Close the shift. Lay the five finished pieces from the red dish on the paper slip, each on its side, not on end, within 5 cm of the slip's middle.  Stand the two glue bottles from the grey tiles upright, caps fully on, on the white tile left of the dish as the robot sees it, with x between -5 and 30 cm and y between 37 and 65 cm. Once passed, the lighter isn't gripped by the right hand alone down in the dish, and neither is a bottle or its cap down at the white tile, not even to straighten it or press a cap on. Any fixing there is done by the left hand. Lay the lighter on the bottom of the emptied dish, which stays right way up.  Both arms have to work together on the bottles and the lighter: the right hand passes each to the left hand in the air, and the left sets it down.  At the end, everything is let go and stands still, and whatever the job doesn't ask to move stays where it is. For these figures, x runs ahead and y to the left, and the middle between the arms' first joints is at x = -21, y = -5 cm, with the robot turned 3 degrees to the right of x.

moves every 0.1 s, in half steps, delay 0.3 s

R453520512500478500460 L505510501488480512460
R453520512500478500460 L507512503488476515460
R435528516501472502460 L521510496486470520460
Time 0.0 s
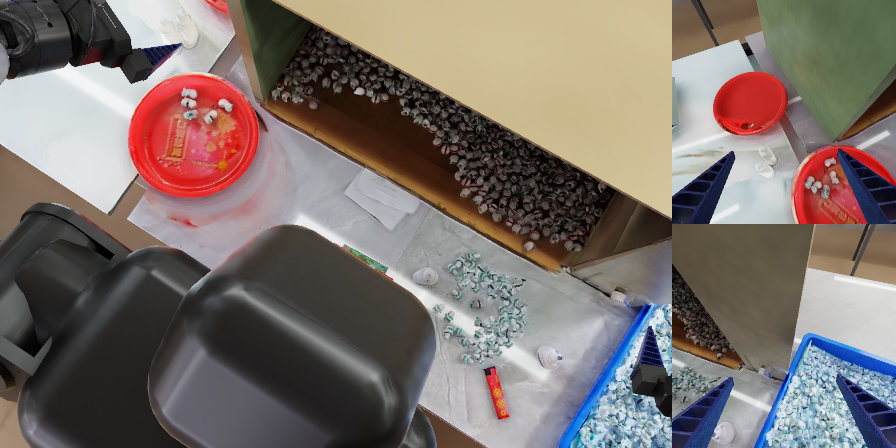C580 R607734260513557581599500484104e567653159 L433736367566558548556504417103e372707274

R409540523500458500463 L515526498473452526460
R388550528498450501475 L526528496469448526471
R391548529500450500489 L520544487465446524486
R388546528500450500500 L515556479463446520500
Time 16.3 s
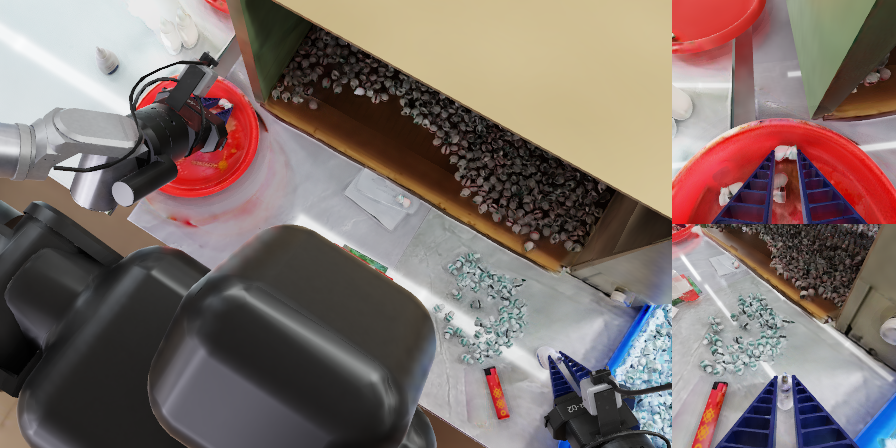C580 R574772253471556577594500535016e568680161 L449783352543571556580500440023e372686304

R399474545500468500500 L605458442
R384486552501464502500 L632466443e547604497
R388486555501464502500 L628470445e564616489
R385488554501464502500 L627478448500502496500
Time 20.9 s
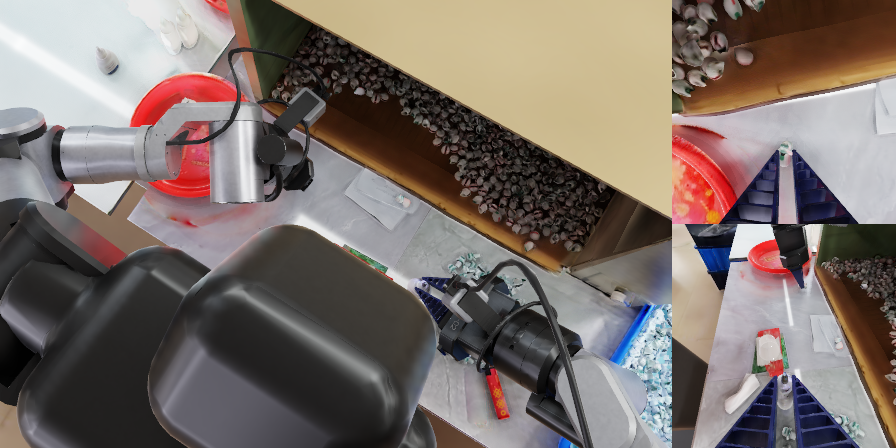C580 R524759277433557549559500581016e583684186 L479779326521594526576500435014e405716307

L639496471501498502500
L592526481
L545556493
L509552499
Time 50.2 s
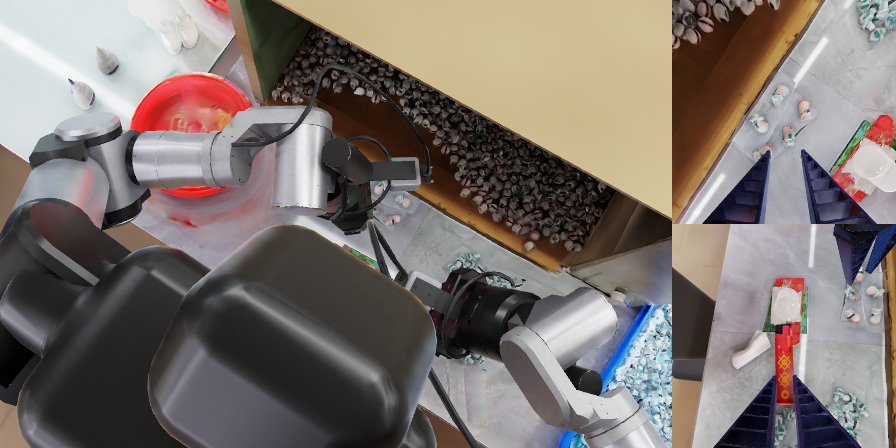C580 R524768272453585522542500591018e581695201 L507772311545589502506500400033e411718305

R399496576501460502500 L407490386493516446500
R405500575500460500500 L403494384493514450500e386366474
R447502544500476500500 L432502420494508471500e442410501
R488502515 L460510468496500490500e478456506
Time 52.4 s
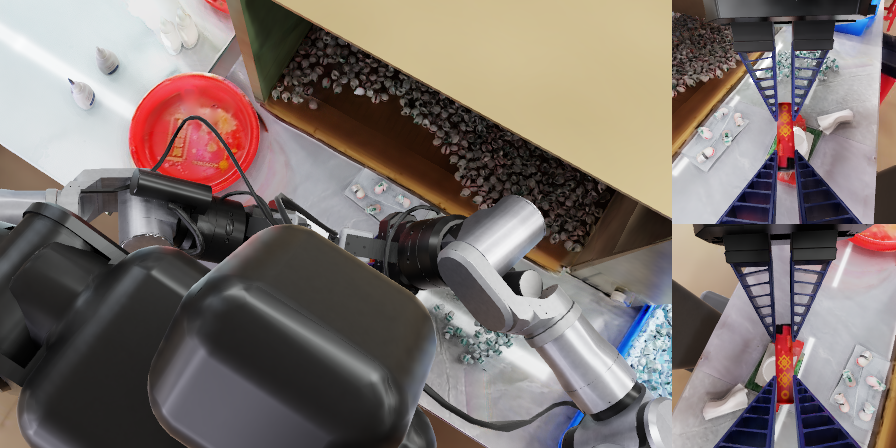C580 R503768286448585506513500599018e573704228 L494767288586550489487500401018e374705287

R500498500500500500517 L500502500500500500504
R500498500500500500517
R503494501500500500512
R505490501e516474507
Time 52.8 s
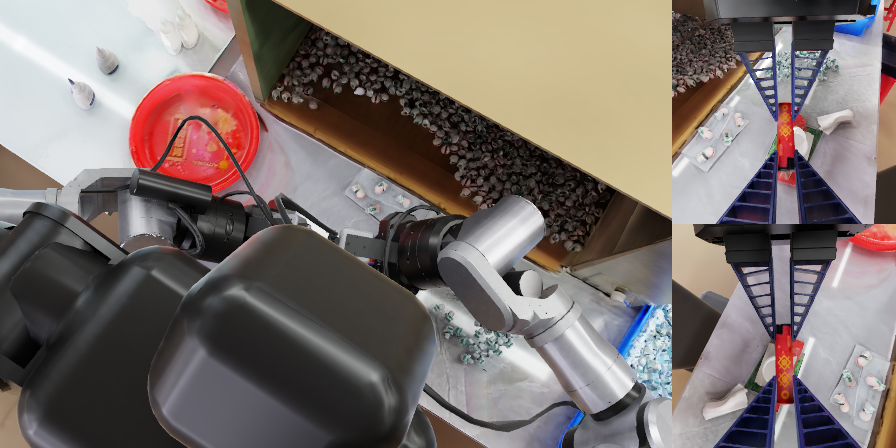C580 R503768286448585506513500599022e574703228 L494768288586550489487500401018e374705287

R527468495500504500500e534452494 L468498505
R550448486501506497500 L433498513
R580464465502520499500 L409508544501478502500
R598486445503532501500 L406514572499458503500
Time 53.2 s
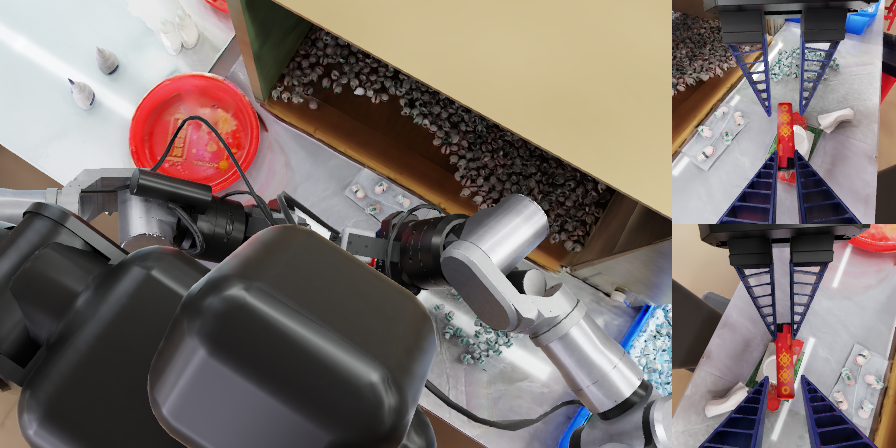C580 R505765285448585506514501599034e577699224 L492767288587549489487500401018e372701288

R606502428498538501500 L401516584499448503500
R603500430500536500500 L404516592499446503500e467472427
R560500461500520500500 L405516593498444501500
R515500486500506500500 L404516596500444500500
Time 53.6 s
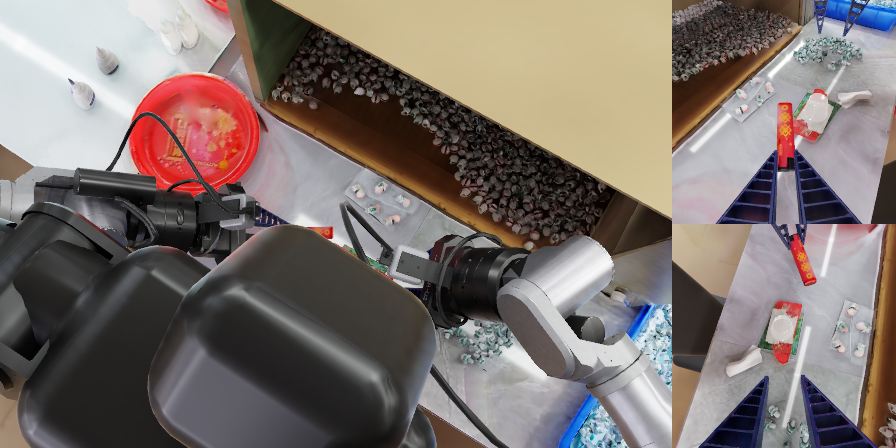C580 R525761276450585517533500594034e584689209 L474769301586549510512500401018e365689286

R497498502 L401516596501444502500
L400514594501444502500
L402516593501442502500
L404520592499442503500e596606312
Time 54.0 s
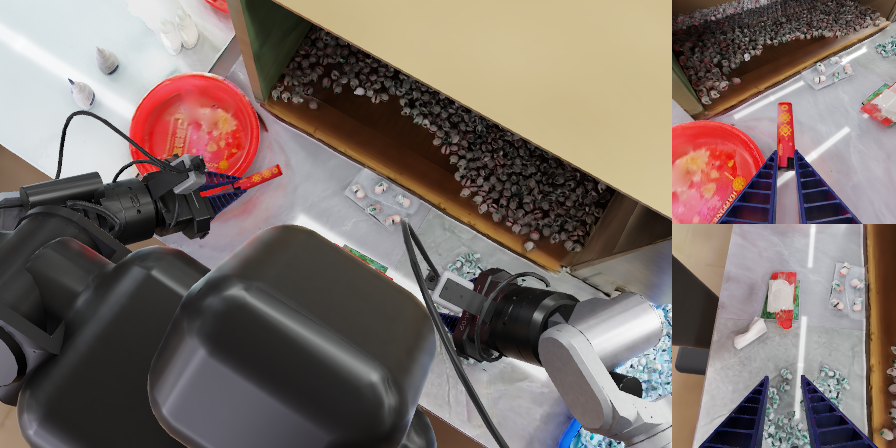C580 R532761270452585522541500591034e586682197 L455772321576549543550500413018e363689268

L434536561500462500500
L460556534501484502500
L490550506e468490578
L498530497
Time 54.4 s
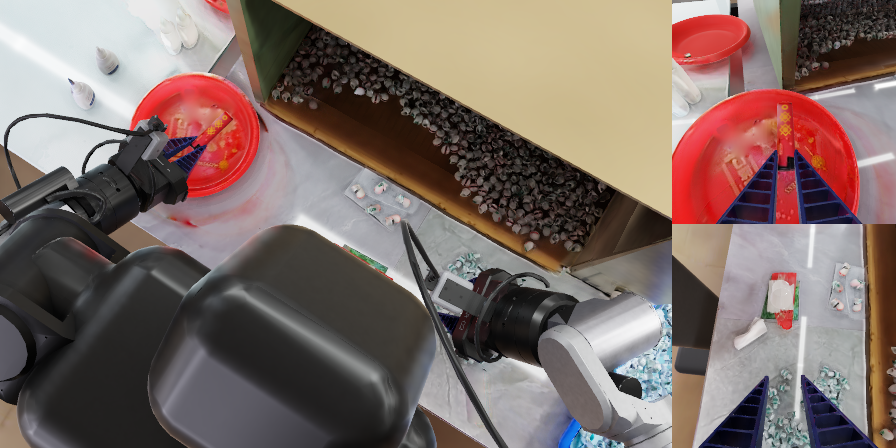C580 R532761271452585522541500591034e586682196 L437778338555549567577500437018e369699249

L501510497499500498518
L500502500500500500518
L500500500500500500513e504504491
hold
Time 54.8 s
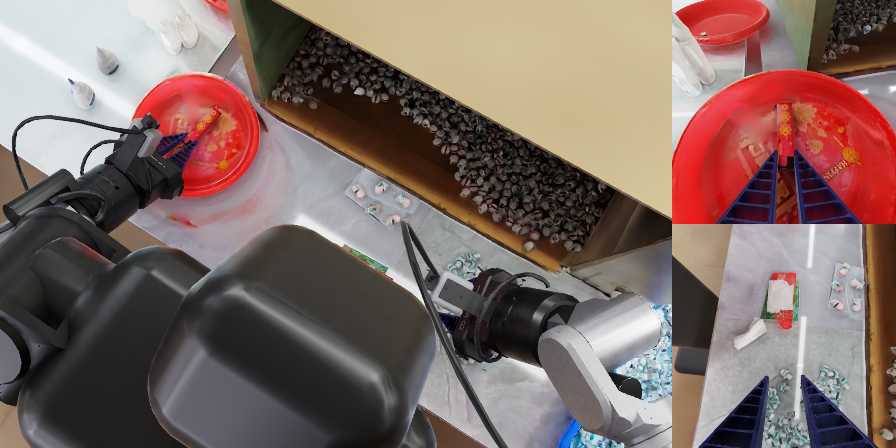C580 R532761271452585522541500591034e586682196 L437783338555550567577500437022e368700255

hold
hold
hold
hold
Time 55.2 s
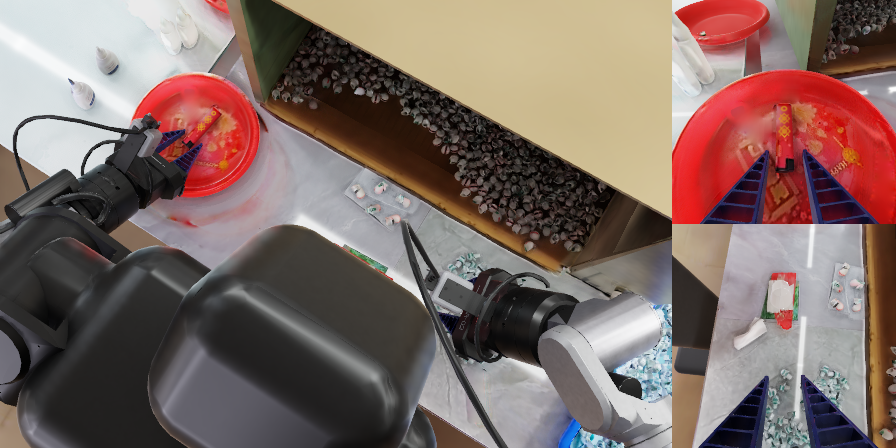C580 R532761271452585522541500591034e586682196 L437783338555550567577500437035e368700255

hold
hold
L489474486
L478448471
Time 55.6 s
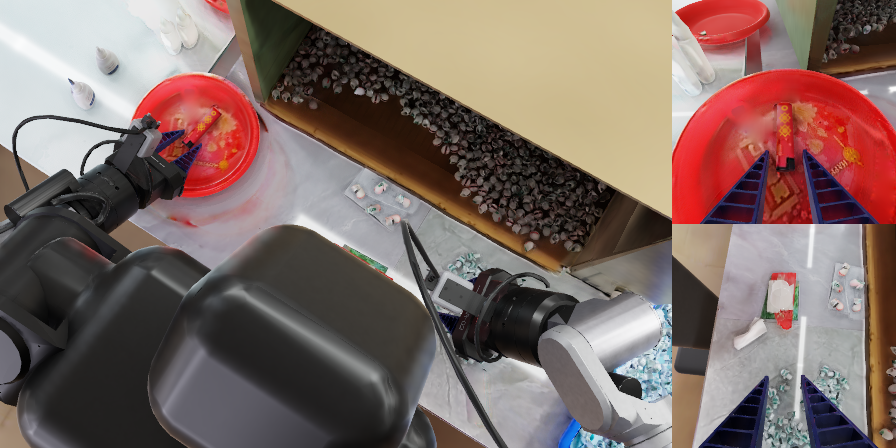C580 R532761271452585522541500591034e586682196 L437783338555550567577500437035e367699254

L473410463
L470384462
L484424477
L498476492
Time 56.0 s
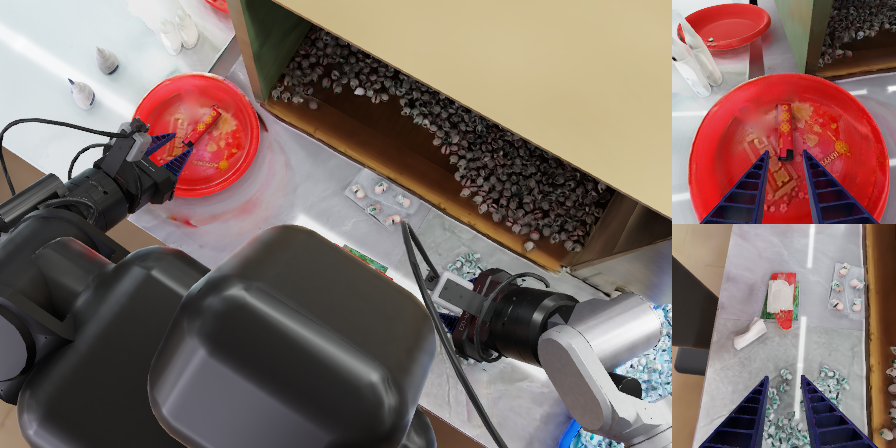C580 R532761271452585522541500591034e586682196 L433773333555550567577500437035e365691251

hold
hold
hold
hold
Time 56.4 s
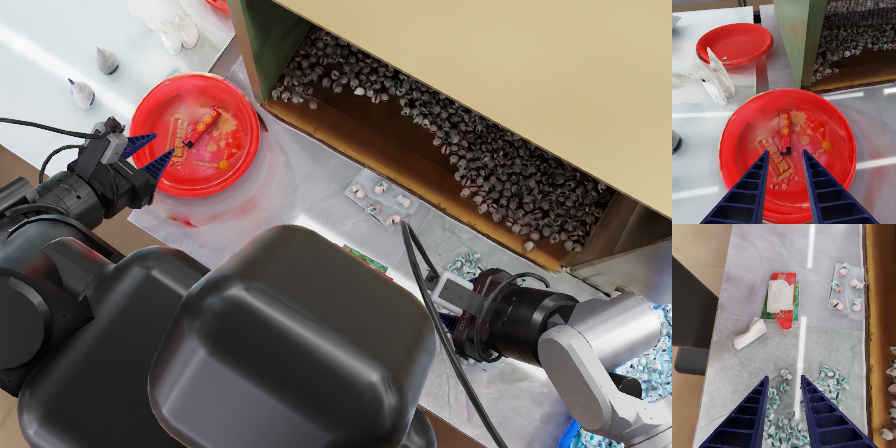C580 R532761271452585522541500591034e586682196 L430764331555550567577500437035e362681247

hold
hold
hold
hold
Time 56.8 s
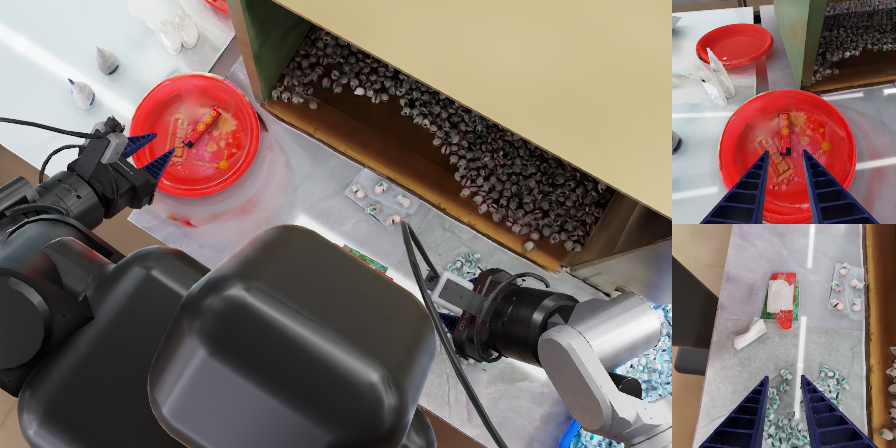C580 R532761271452585522541500591034e586682196 L430764331555550567577500437035e362681247

hold
hold
hold
hold
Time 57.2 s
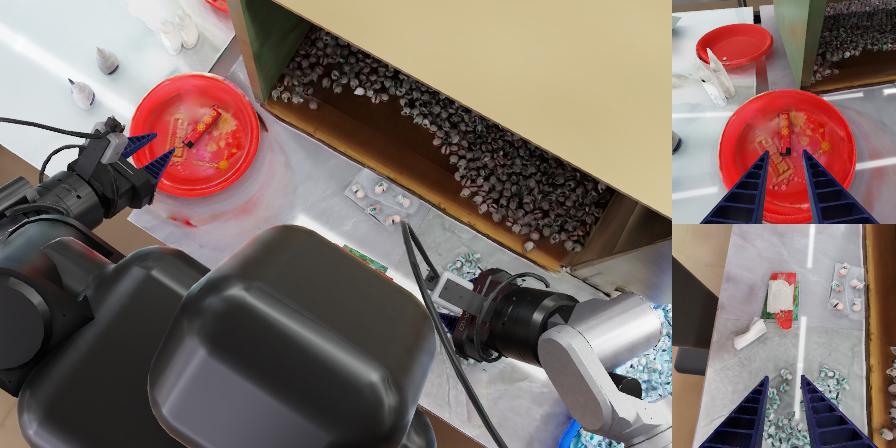C580 R532761271452585522541500591034e586682196 L430764331555550567577500437035e362681247

hold
hold
hold
hold
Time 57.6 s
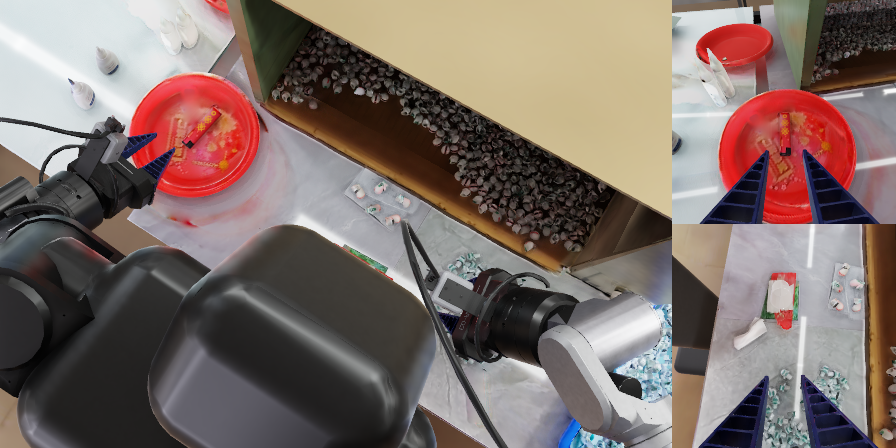C580 R532761271452585522541500591034e586682196 L430764331555550567577500437035e362681247

done
